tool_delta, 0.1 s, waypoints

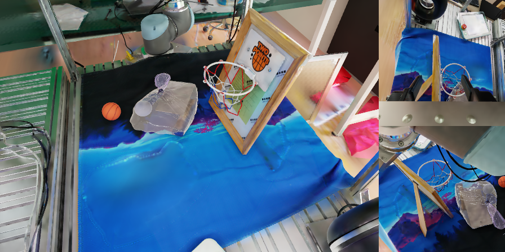R 228 240 639, -6 78 -62, -88 -33 -34, 65. Camera 660, -2 75 67, 100 2 0

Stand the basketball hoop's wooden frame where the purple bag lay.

R480486532500498500501
